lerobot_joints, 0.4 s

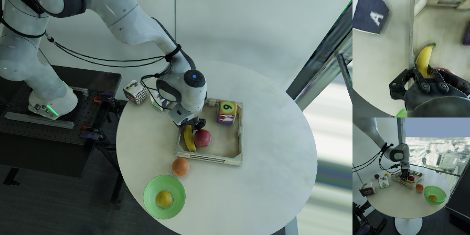R joints 20 40 -23 -109 25 144 70, 622 -33 31, 0 0 -100, 100 4 0, 35. Camera 638 -479 874, -8 51 -86, 99 17 1
{"j1.pos": 20.3, "j2.pos": 39.5, "j3.pos": -23.5, "j4.pos": -109.3, "j5.pos": 24.9, "j6.pos": 143.9, "j7.pos": 70.2, "grip.pos": 40}

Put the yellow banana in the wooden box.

{"j1.pos": 20.1, "j2.pos": 40.1, "j3.pos": -23.4, "j4.pos": -108.4, "j5.pos": 24.9, "j6.pos": 143.4, "j7.pos": 70.0, "grip.pos": 0}
